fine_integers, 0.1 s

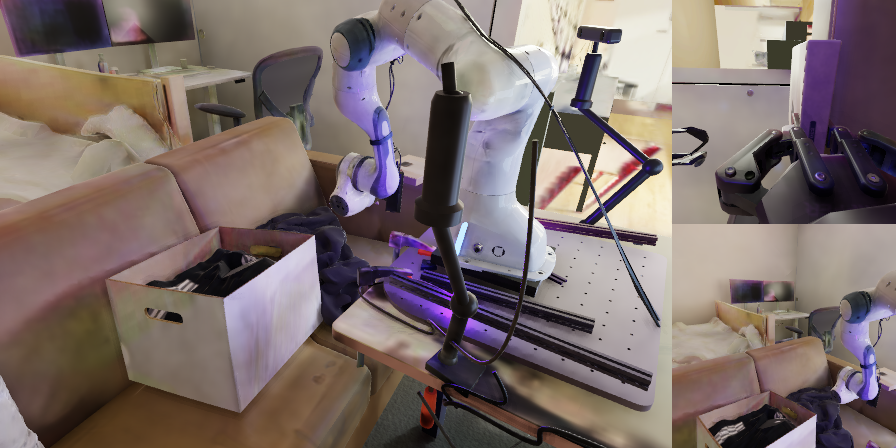R 411 -455 268, -5 -100 -5, 0 5 -100, 26. Camera -207 801 817, 51 -72 -47, -82 -57 0
41080,-45532,26797,-548,-22499,21489,2638

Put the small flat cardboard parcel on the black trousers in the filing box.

40977,-45545,26836,-624,-22544,21381,3
